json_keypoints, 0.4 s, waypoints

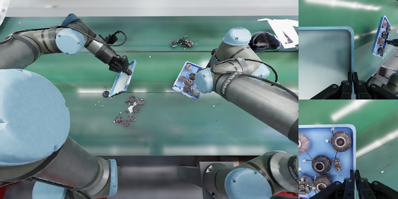R 458 -292 99, 0 0 -100, -47 -88 0, 6. L 487 101 160, -23 -66 -71, -7 -72 69, 6. Camera 76 1 759, 40 0 -91, 0 -100 0
{"right": {"points": [458.1, -291.6, 219.3, 464.0, -280.2, 99.2, 451.6, -303.3, 99.3]}, "left": {"points": [514.1, 180.8, 245.3, 486.1, 91.6, 168.9, 488.0, 110.5, 150.8]}}

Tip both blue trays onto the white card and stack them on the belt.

{"right": {"points": [458.2, -291.6, 219.4, 462.6, -282.9, 99.4, 453.2, -300.5, 99.4]}, "left": {"points": [573.4, 148.5, 226.7, 562.0, 101.2, 116.6, 563.0, 120.4, 110.1]}}
